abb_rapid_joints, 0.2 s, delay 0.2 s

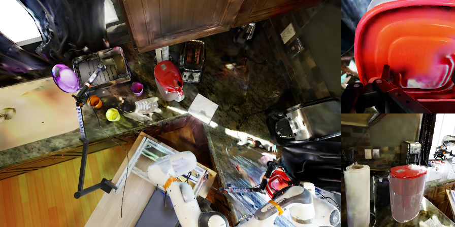R joints 50 -69 -93 -89 -52 89 -107, 211 -580 120, 13 26 -96, -90 44 0, 79. Camera 37 39 1354, 18 10 -98, 50 -86 1
MoveAbsJ [49.9,-69.1,-93.2,-89.4,-51.7,89.4,-107.0], vmax, fine, tool0;
g_MoveTo 79.3;

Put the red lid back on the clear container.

MoveAbsJ [49.4,-69.5,-92.9,-90.0,-51.8,89.5,-107.0], vmax, fine, tool0;
g_MoveTo 68.3;
